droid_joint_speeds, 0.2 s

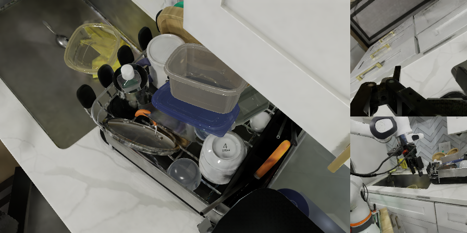R joints -5 -43 -8 -151 -5 119 -12, 360 -86 183, 16 -4 -99, -3 100 -5, 78. Camera 692 -313 780, 3 46 -89, 100 -7 0

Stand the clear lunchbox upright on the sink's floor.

[-0.11, 0.71, 0.51, 0.72, 0.00, 0.09, 1.29, 0.23]
